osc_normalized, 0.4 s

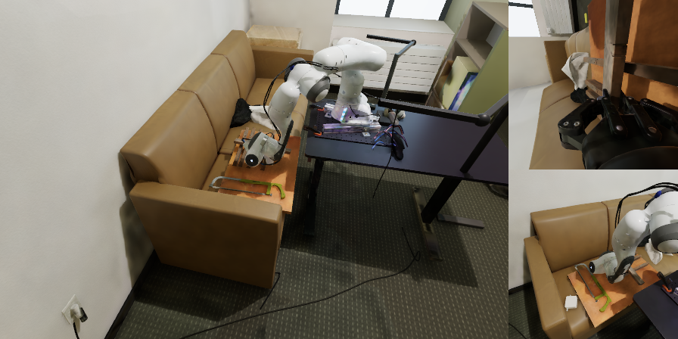R 447 81 117, 6 -89 -44, 3 45 -89, 23. Camera 151 1418 1197, 18 -71 -68, -97 -25 0

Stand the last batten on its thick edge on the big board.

[-0.004, 0.001, -0.001, 0.000, 0.000, 0.000, 0.99]
